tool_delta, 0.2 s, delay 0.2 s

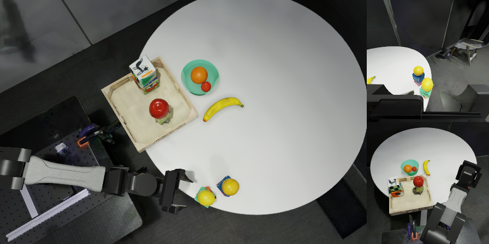R 8 908 -11, 91 37 -18, -18 -4 -98, 74. Camera 1123, -1 97 24, 100 1 0

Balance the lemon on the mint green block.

R500499487500497499500
